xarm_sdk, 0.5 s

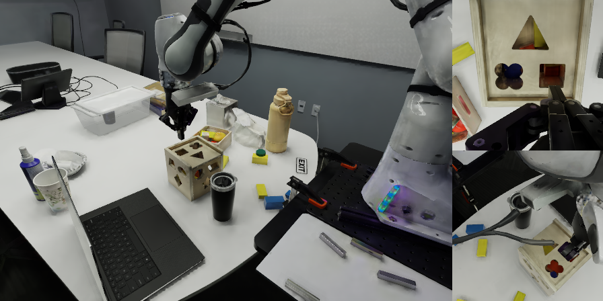R 591 143 189, 0 -1 -100, 12 99 -1, 1. Camera 4 610 602, 55 -64 -54, -76 -65 2
arm.set_servo_cartesian([591.0, 143.3, 189.5, -179.7, -0.1, 173.3])
arm.set_gripper_position(6)

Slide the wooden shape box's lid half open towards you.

arm.set_servo_cartesian([588.7, 149.7, 151.4, -179.7, -0.2, 173.3])
arm.set_gripper_position(0)
